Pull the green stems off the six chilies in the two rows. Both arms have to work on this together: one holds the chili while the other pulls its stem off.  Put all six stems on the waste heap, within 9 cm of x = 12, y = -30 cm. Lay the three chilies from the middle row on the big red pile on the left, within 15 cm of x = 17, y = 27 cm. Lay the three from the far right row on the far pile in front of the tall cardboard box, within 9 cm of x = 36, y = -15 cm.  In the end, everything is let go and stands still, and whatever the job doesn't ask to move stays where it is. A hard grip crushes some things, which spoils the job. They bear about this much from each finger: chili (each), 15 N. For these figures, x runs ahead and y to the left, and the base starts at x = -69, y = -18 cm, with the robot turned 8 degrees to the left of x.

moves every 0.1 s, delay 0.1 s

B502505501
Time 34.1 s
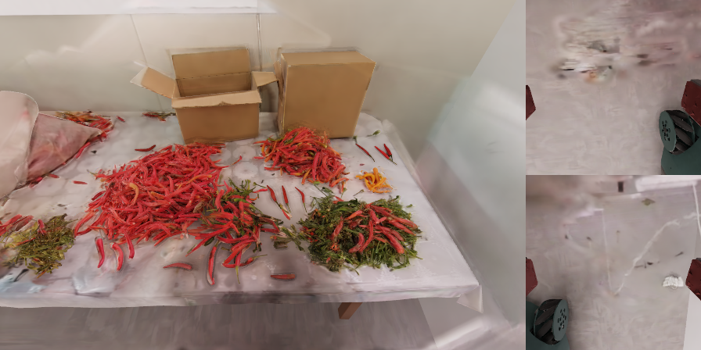C545 R603718251503598519600498496086e605615171 L394716240499597524600502498086e389608159 E500546

R497500501 L504499503 B503509502
R497500501 L504499503 B505513503
L502499502 B506516503
L502499502 B507517503
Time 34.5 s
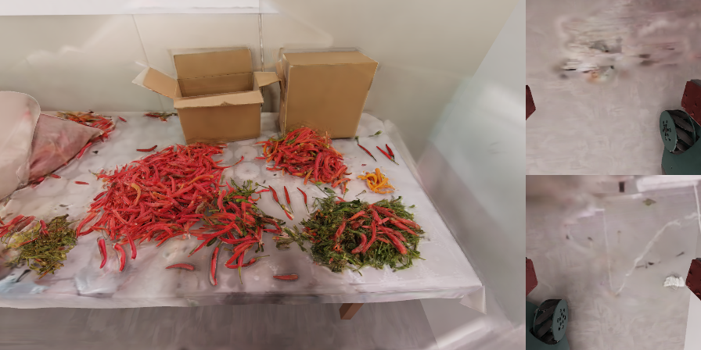C545 R607720249503598519600498494086e608616169 L398718240499597524600502496086e392610159 E500546

L502499502 B507517503
L502499501 B507517503
B507517504
B507517503
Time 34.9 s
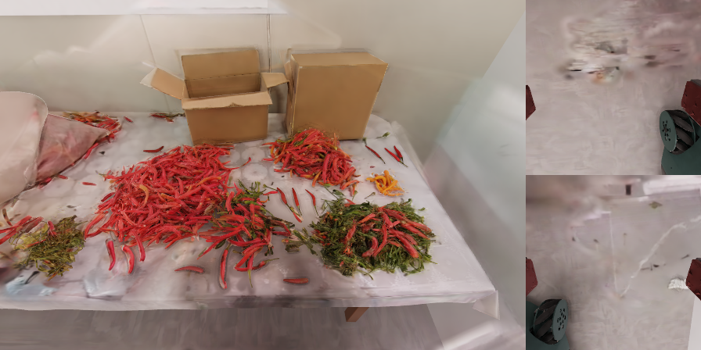C546 R599723245503598519600498495086e600619166 L390721236499597524600502497086e385612156 E500546

B507517503
B508517504
B508517504
B508517503
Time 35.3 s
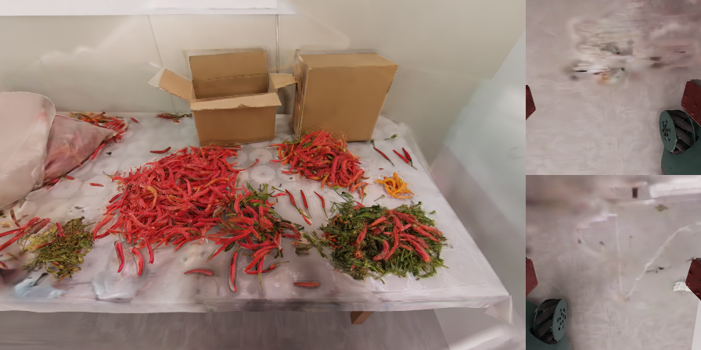C546 R605726248503598519600498495086e606622168 L395724239499597524600502497086e390615158 E500546

B505512502
B503508501
hold
hold
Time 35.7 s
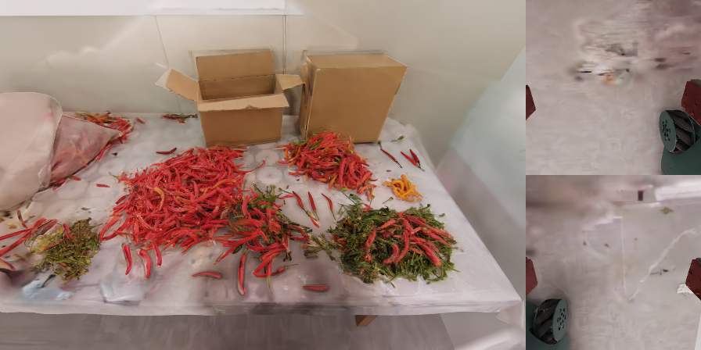C546 R605723251503598519600498496086e607619172 L395721240499597524600502498086e391612160 E500546

hold
hold
R497479497508498500460 L502482502504502495460
R495458495515496499460 L504464503508504489460
R496451492516495501461e522469453 L504456501509506487460
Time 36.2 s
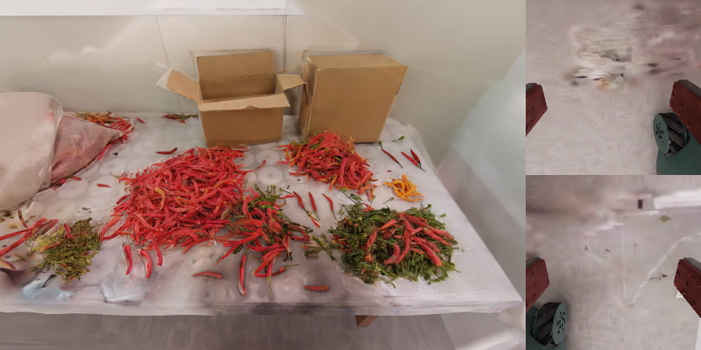C546 R604717251503596527600497498063e608616166 L397715242505596529600496496063e386610158 E500546

R496450494516495503479e532465460 L505452502508506486472
R499451494514493504491 L506453502506506486485
R500453497512493506500 L507455502504507486494
R500451499511492509500e550461484 L509454503502508486500
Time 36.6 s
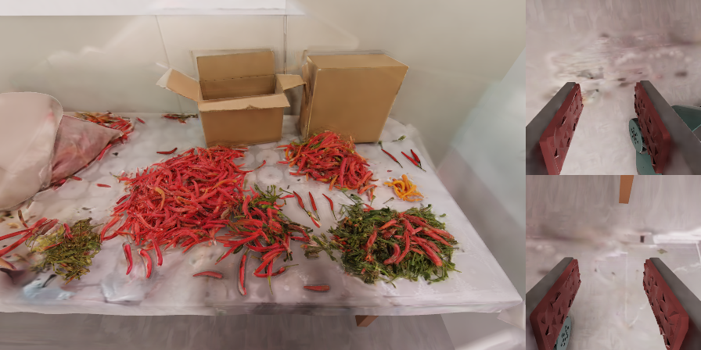C546 R602696250495588548600502506035e619602150 L400695244528588538596476486029e364596154 E500546

R501449500510491510500e561456493 L510454503501508486500
R503449500508489510500 L513455504498508486500
R503449502506489512500 L514457505495509487500
R504450503503489512500 L516457510493510490500
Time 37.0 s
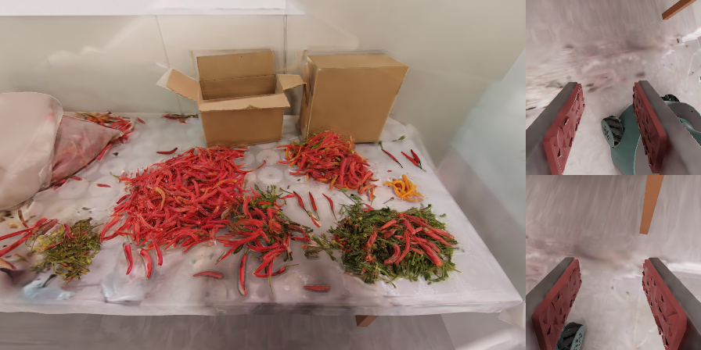C546 R602674251475578558596516521034e642583148 L404675246550580533587456476027e339580168 E500546

R505451503501488511500 L518457513490510491500
R503452505498488509500 L522458516488510494500
R502453507496488508500 L524461518487510498500
R498453509492488504500 L525462521489509502500
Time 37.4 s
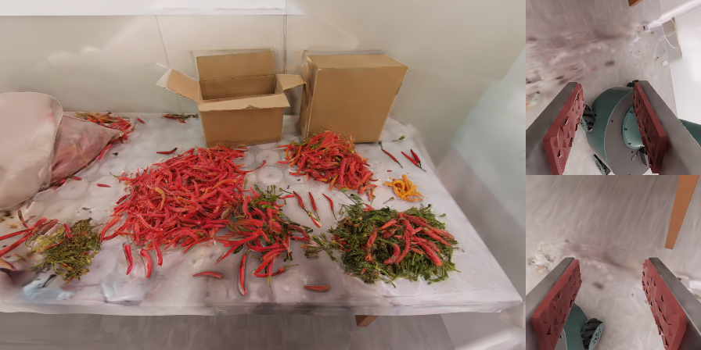C546 R604653253453572552588531536034e666558165 L413657253562577513577443473027e324563200 E500546

R495455511489489499500 L525463524491507505500
R487456514489490495500 L526464524493506509500
R481459515488492492500 L527465521494507513500e554418601
R476464518491496489500 L530468520497505513500e560437570
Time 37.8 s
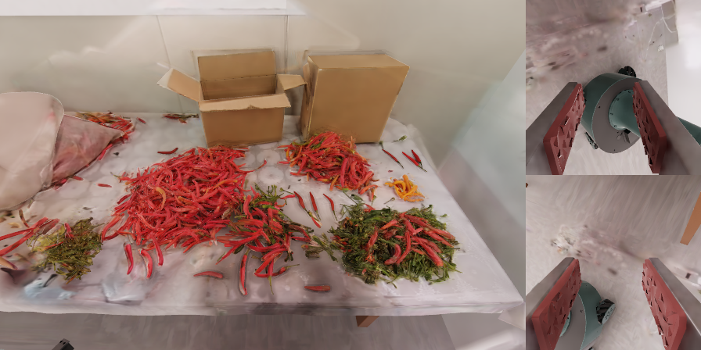C546 R600633259449579534583535543034e677529196 L425641263555583497581446476027e331535246 E500546

R468469516492499489500 L530469520498502515500
R466471520498500487500 L533469522500501516500
R463474519500503488500 L537470522502500516500
R461479517503505489500 L538473521503499517500
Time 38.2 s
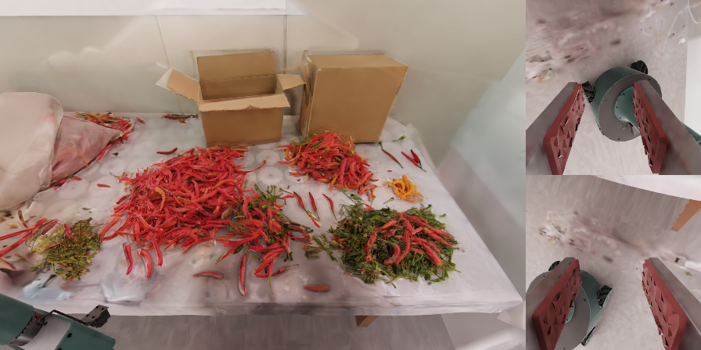C546 R587619267464589526589525538034e670514227 L439627271536593494590464476027e364507268 E500546

R457479518506506490500 L539473520503498516500
R459482516507507492500 L539475518504497515500
R460484514508507493500 L540475518505496514500
R466487511508506494500 L542476517506496512500
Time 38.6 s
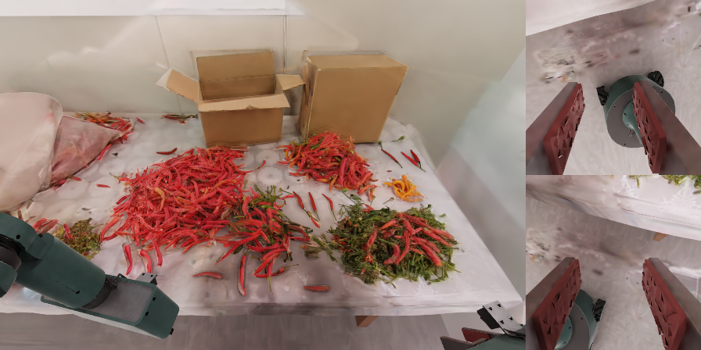C546 R570611276480590538596510528034e648508259 L456616280514599501597487479027e394494270 E500546

R470490509508505495500 L542477519507495511500
R478493508506504497500 L543484516507497507500
R484495505504502497500 L547490516509499502500
R490497503503502498500 L537496512508500500500
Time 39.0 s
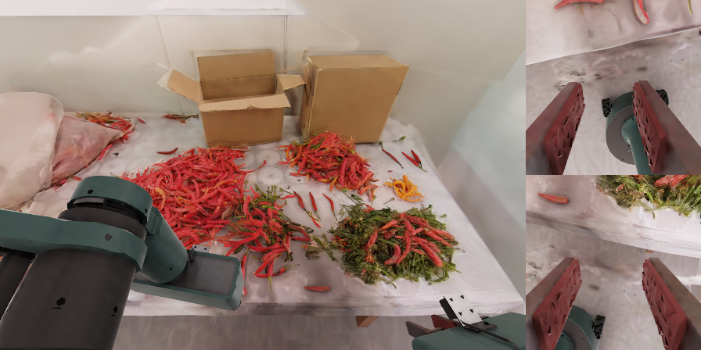C546 R558607279488588547598502521034e624505273 L476607288502599512599500484027e417492267 E500546

R493498502 L528499509507501500500e526505495
R497499501 L514500505504500500500e512504499
L504501501
hold
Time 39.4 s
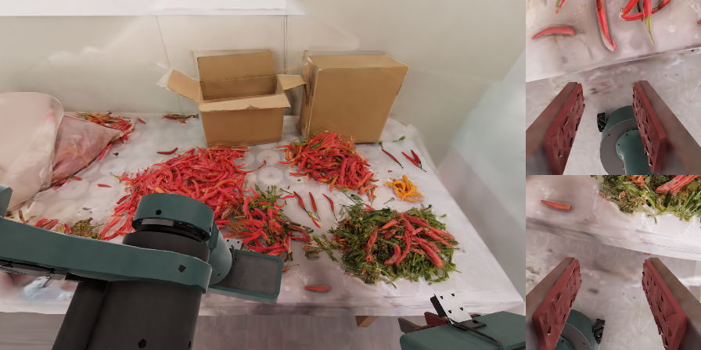C546 R556606279490587549598500520034e618504275 L486606291502598521599501484027e427492265 E500546

hold
B505498500
B509495501
B514493500
B516491500
B517491500
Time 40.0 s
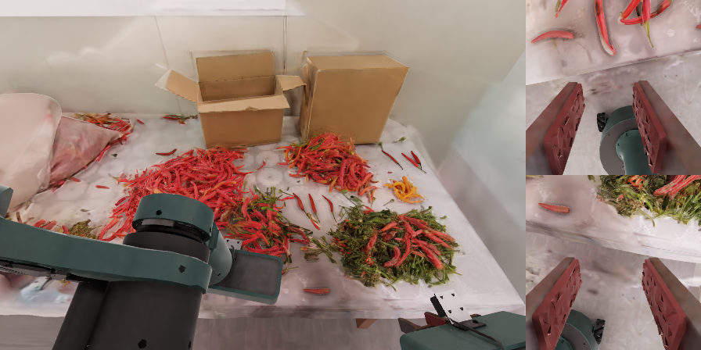C546 R557606280490587549598500520034e618504276 L486606292502598520599501484027e427493266 E500546

B516491500
B516491500
B516490500
B516490500
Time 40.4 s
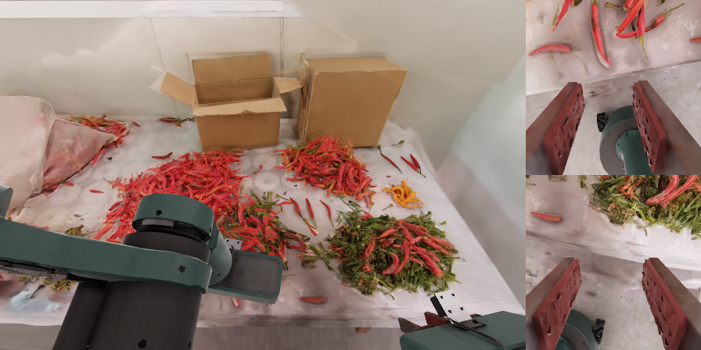C545 R558609277490587549598500519034e620508273 L488609290503598520599501483027e428496264 E500546

B517490500
B517491500
B517491501
B516491500
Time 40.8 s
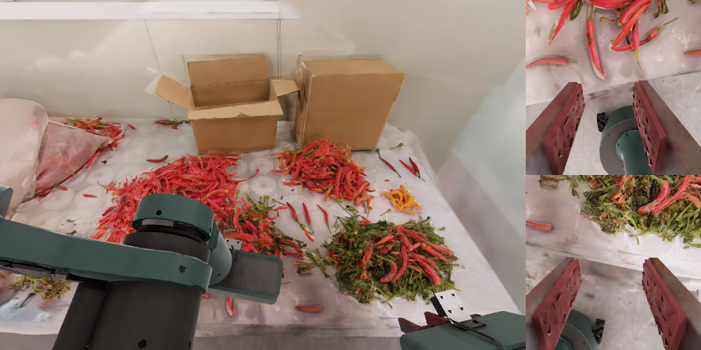C546 R557607279491587549598500518034e619505273 L487607292503598520598501482027e427494267 E500546

B516490500
B516490500
B516490500
B516491500
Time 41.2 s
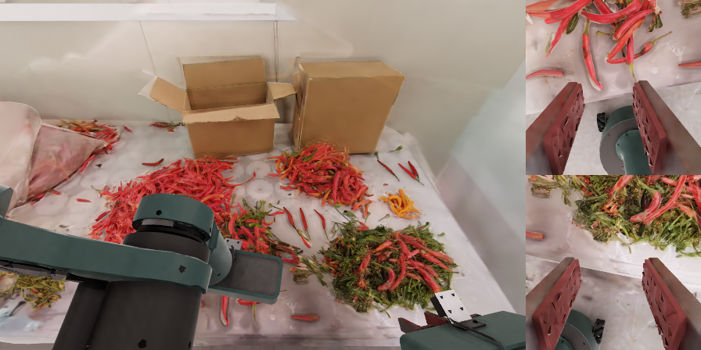C545 R560603275491587549598500518034e621501269 L489603287503598520598501482027e430490262 E500546

B516491500
B516491500
B517491501
B517490501
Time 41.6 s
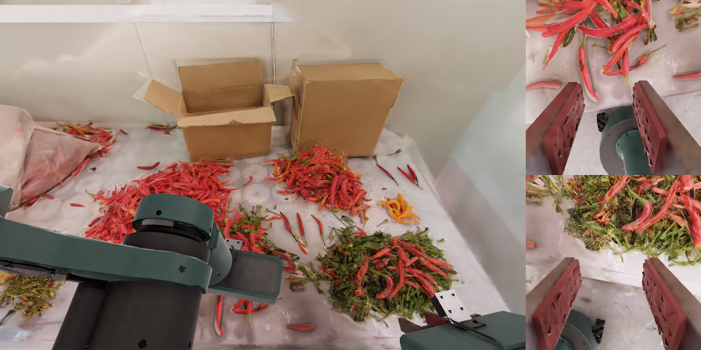C546 R558607272491587549599500517034e620506266 L488607286503598520598501481027e428494261 E500546

B517490500
B516490500
B516490500
B516491500
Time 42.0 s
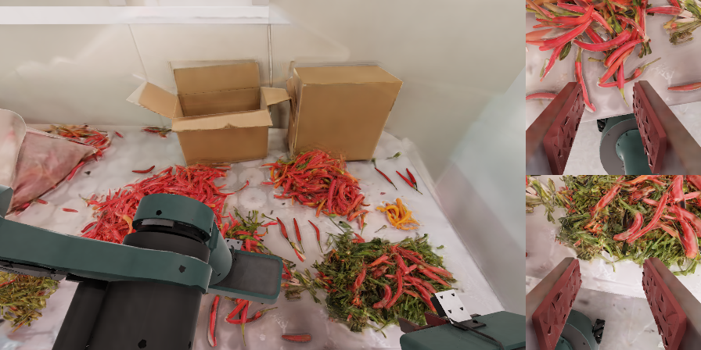C545 R556607277491587549598500518034e618506272 L486607290503598520598501482027e426494266 E500546

B516491500
B517491500
B516491500
B516490500
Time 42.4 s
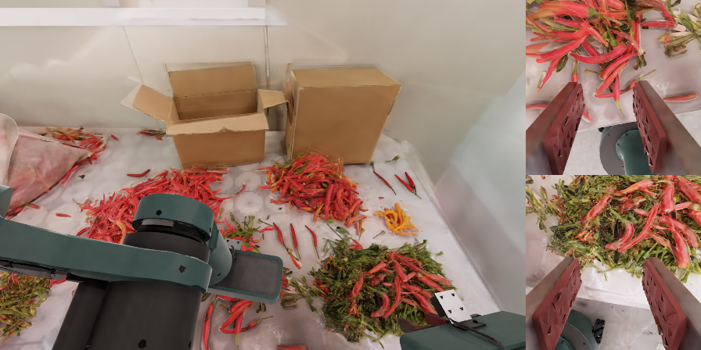C545 R557608280490587549598500519034e618506276 L486608292502598520599501484027e427494266 E500546

B516490501
B516490500
B517490500
B517491501
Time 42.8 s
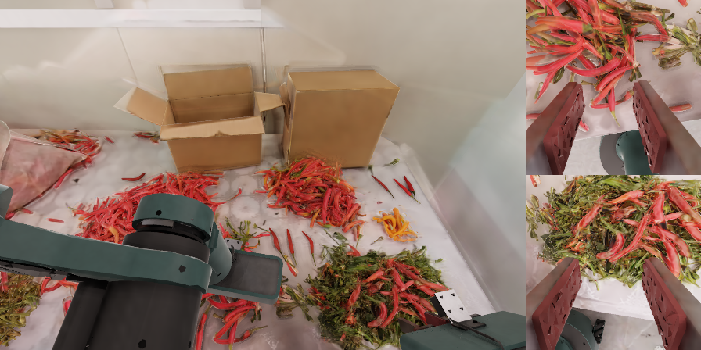C546 R556608275490587549598500519034e618506270 L486608288503598520599501483027e426495262 E500546

B517491500
B516491500
B516491501
B516490500
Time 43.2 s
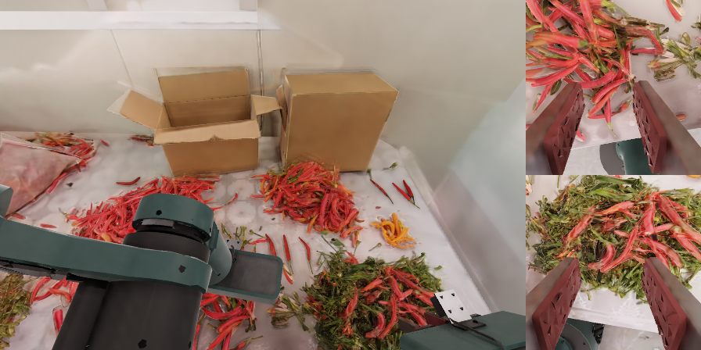C546 R557608279490587549598500519034e619507275 L487608292503598520599501483027e427495266 E500546

B516490500
B517490500
B517490500
B517491500
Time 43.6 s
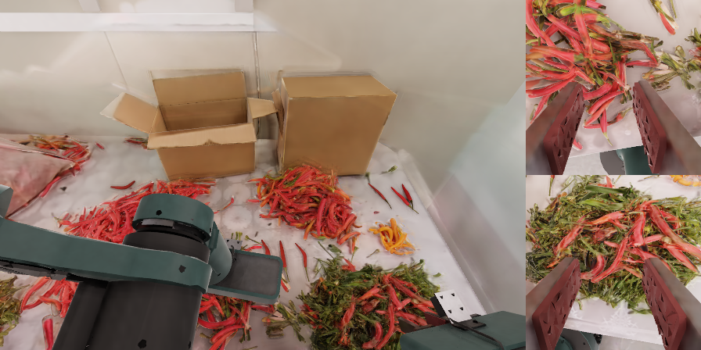C546 R557606277491587549598500517034e619505271 L487606290503598520598501482027e427493265 E500546

B516491500
B516491500
B516491501
B516490501
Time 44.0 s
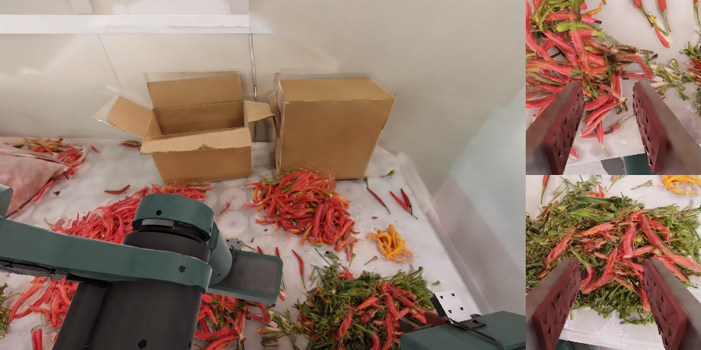C546 R555607278490587549598500519034e617506273 L485607290502598520599501483027e425494264 E500546

B516490500
B516490500
B517491500
B517491500
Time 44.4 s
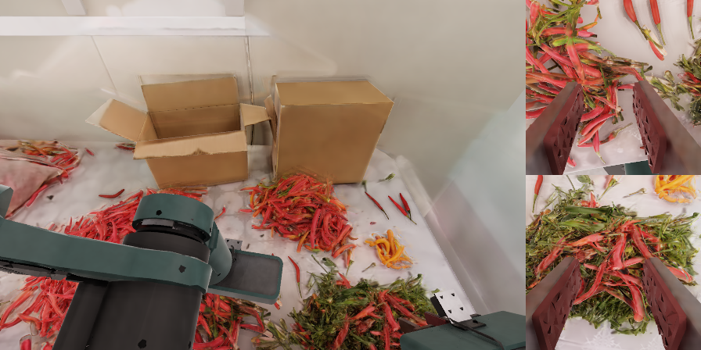C546 R557609279490587549598500519034e618507274 L486609291502598520599501483027e427495266 E500546

B517491500
B516490500
B516490500
B516490501
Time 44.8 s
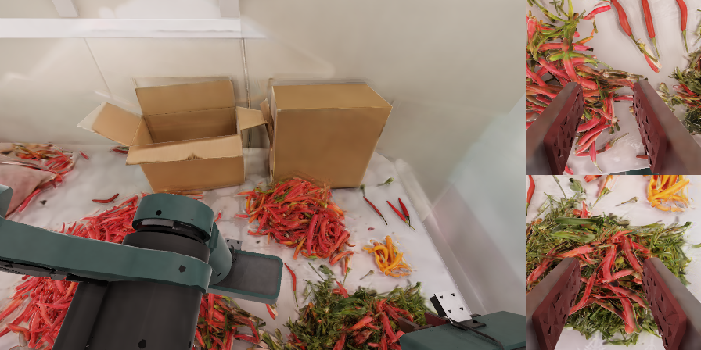C546 R552605277490587549598500519034e614503272 L482605289502598520599501483027e422492263 E500546

B516491501
B512493500
B508496500
hold
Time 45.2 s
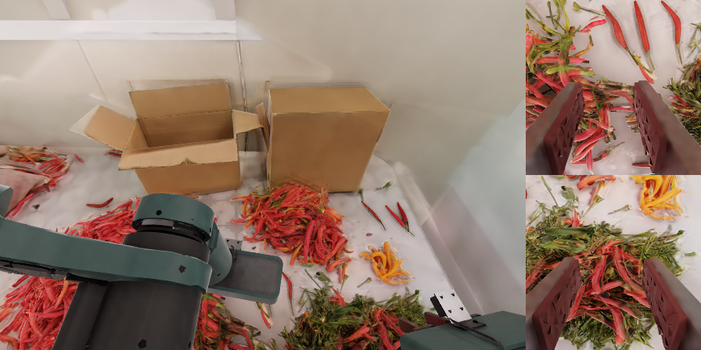C546 R557607278490587549598500519034e618505273 L486607290503598520598501483027e426493265 E500546

hold
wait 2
R492502501 L501507502498497500500
R484504502501499500500 L503515505496493500500
R469509505503496501500 L506532510491485499500
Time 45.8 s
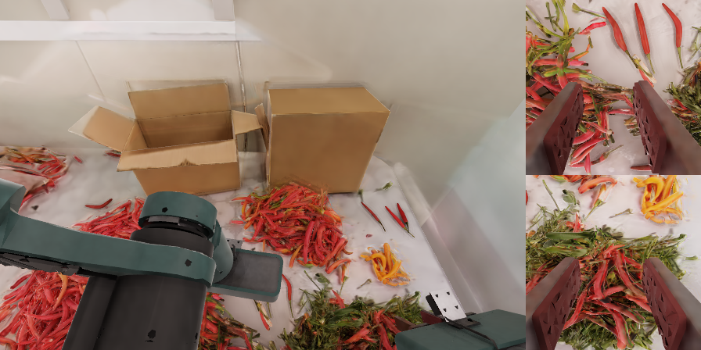C545 R557609278490586549598500519034e617508274 L489611291502598519599501486027e430499267 E500546

R455512508504494501500 L508546515487478498500
R448514508504493501500 L508549514488479499500
R446515508504494502500 L508547513489483499500
R447515508504494502500 L505534509494491500500e506540513
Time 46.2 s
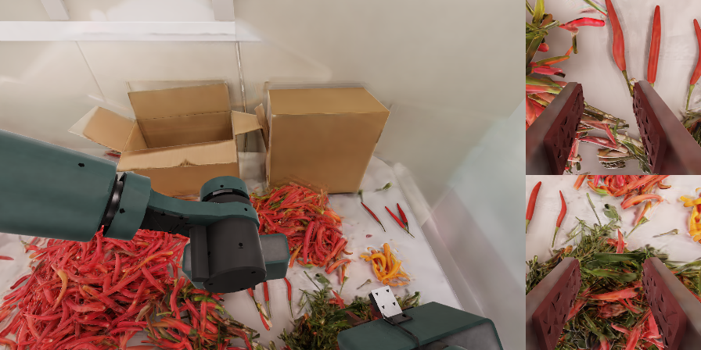C545 R538614282485583553596500527034e599513279 L493628298500600504599499514027e435515275 E500546

R447515507504493501500 L504523505
R448515507504493501500 L503512503
R450514507504494502500 L501504500
R464510505503496501500
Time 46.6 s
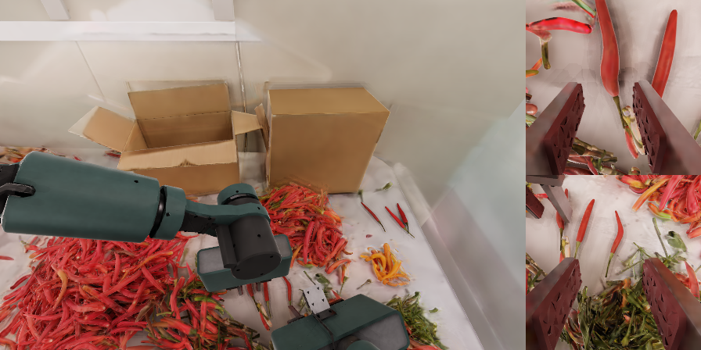C545 R516620287478579557594500535034e582521280 L494637300500600500598500520027e437525278 E500546

R477507502502497500500
R489503501
R497501500
hold
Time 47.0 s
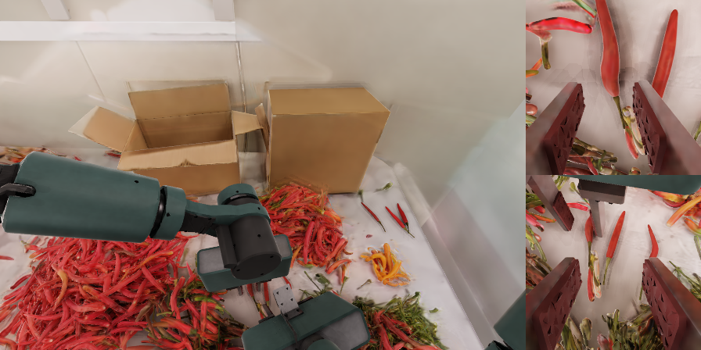C545 R507623288476577559592500539034e575524280 L494637300500600500598500520027e437526278 E500546

hold
L499502504500504500500
L499504508500507500500
L499508506499505500500
L499512504
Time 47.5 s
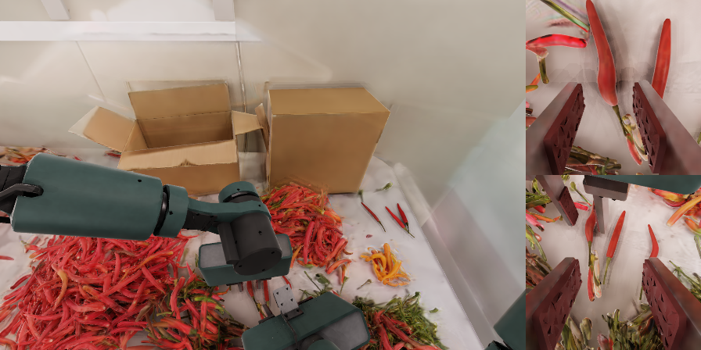C545 R507623288476577558592500539034e575524280 L494638302500600500599500514027e437527278 E500546

L500512502
L500511500
L500506500
L500502499
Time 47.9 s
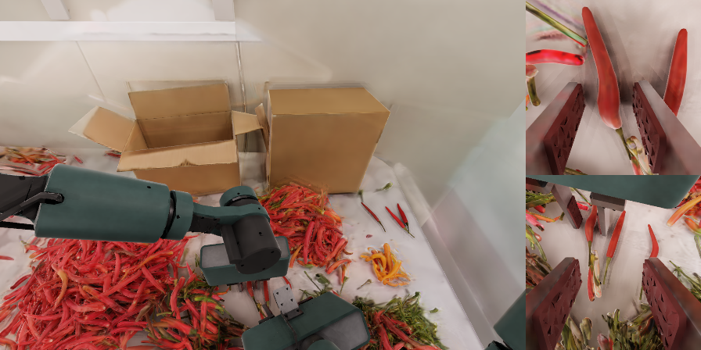C545 R507623288476577558592500539034e575524280 L494642303500600499599500513027e437531279 E500546

hold
hold
L500500501500501500480
L500500501500501499480
L500501500500500500492
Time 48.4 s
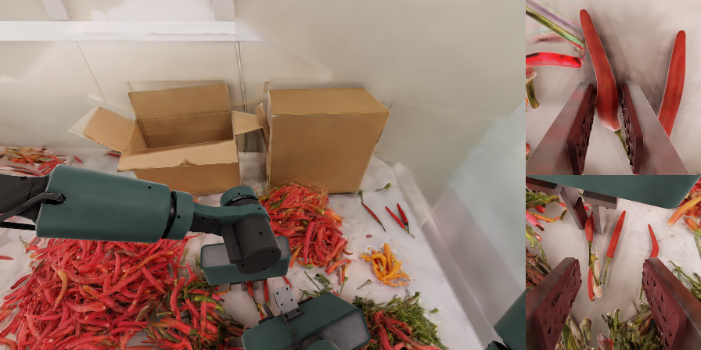C545 R507623288476577558592500539034e575524280 L494642303500600499599500512011e437531279 E500546

hold
R498500501499501500500
R496501501499502500500
R493503502500504501500 L500494500
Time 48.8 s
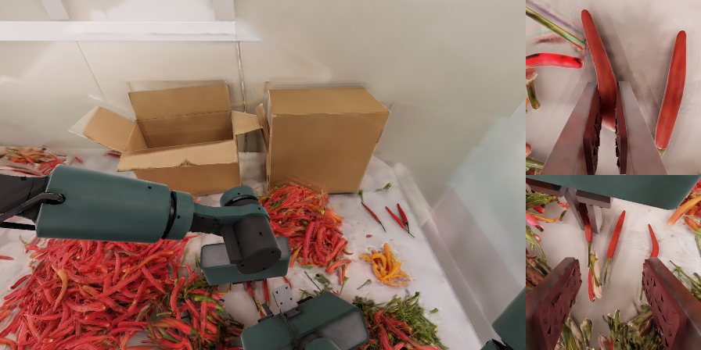C545 R507623288476578558593500538034e574525280 L494642303500600499599500512006e437531279 E500546

R489504502500505501500 L500488500500500499507
R491503501499504500500 L504477502
R494502501 L508468505
R495509507 L510475505
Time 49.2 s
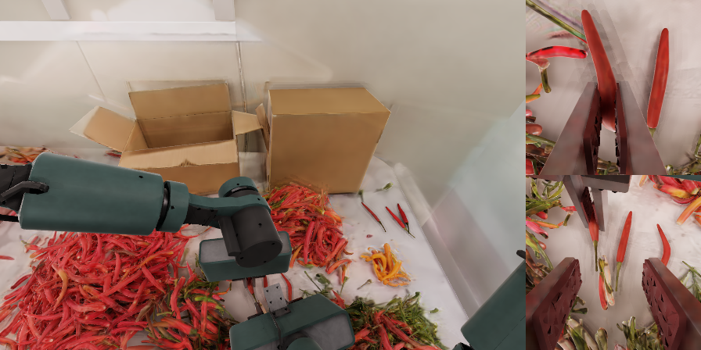C545 R504624289479578559595501533034e571527279 L495635303501600499599500512006e436528279 E500546

R494517513 L509486504
R495518513 L505495501
R496515511
R498508505
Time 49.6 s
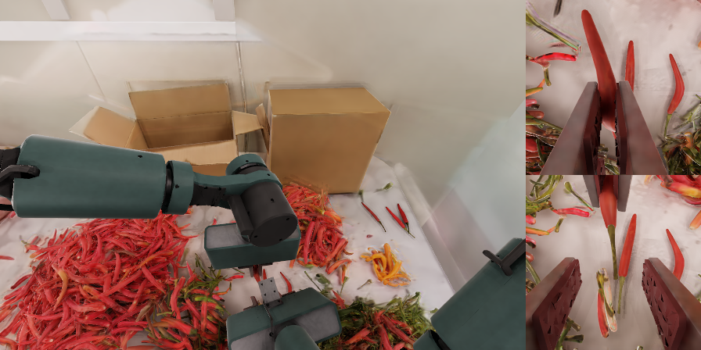C545 R502630294480578559595501532034e570531280 L498629305501600500599499513006e437526278 E500546

R500502501
hold
hold
R500500501501501500467
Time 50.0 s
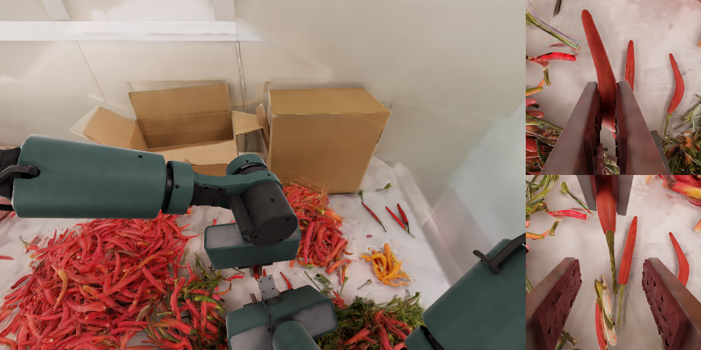C545 R501631295480578559595501532034e570532280 L498629305501600500599499513006e438526278 E500546

R500500502501502500467
R500500501501501500481
hold
hold
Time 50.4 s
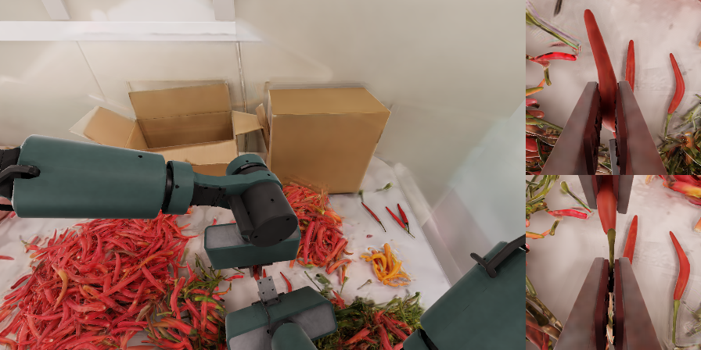C545 R501631295480578560595500531002e569532280 L498629305501600500599499512006e438526278 E500546

hold
R503500496
R505500491
R509495487 L491497501
R512489485 L483494503
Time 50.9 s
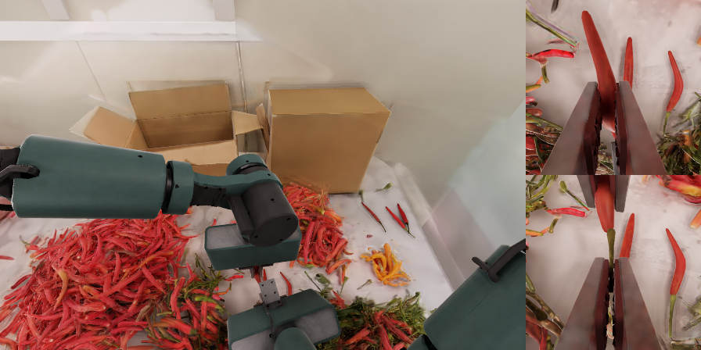C545 R503631293480577560595501531001e570532280 L497629304501600499599499512006e436525278 E500546

R526485483499501500500 L465492506
R539484481498502500500 L450491507
R548490483497503499500 L442493509501500500500
R554496486496504498500 L440497509501501500500
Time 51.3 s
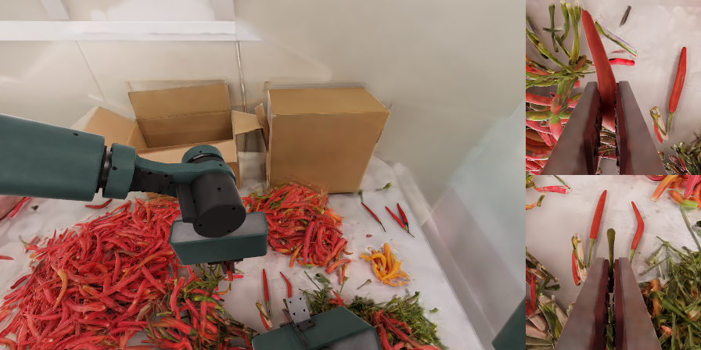C545 R515626284481579558596501529001e576527281 L481627306501600499599499512006e423519280 E500546

R556498487496504498500 L440498509
R555498486496504499500 L440499508501501500500e444497501
R546501488497503499500 L440500508e443501498
R537503490497503499500 L441500509500501500500
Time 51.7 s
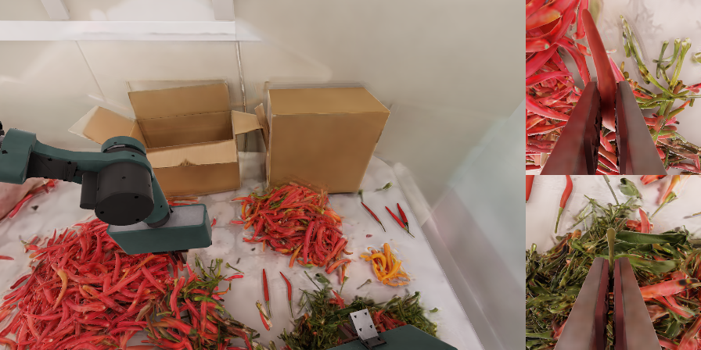C545 R538625278486583554597501524001e590525283 L456626311500600501600500510006e401515281 E500546

R526507492 L441500507
R515511495 L442500507500501499500
R507508498 L452503506
R502502499 L462505505
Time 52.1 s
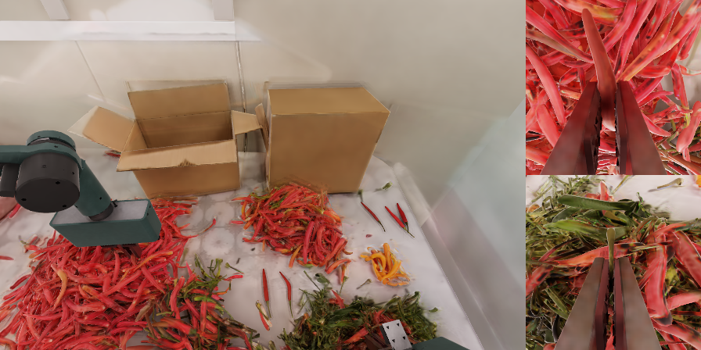C545 R547628275488584553598500522001e597527283 L431627314501600500600499507006e381516278 E500546

L475510503
L483513502
L492509501
L498503500
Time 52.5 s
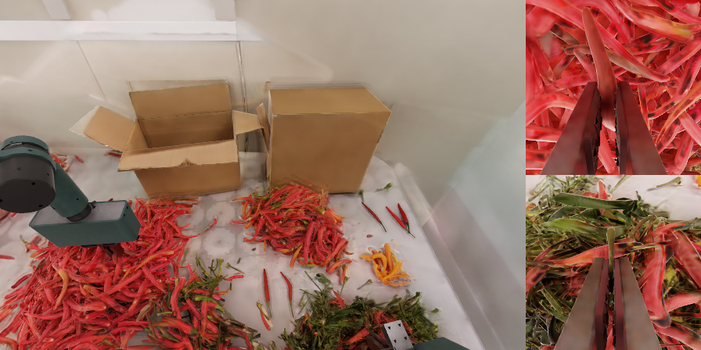C545 R548628275488584553598500521001e597527283 L421630316501600501600499508006e374518276 E500546

hold
hold
hold
R500500500500500500514 L500500500500500501521
R500500500500500500512 L500499500500500501521
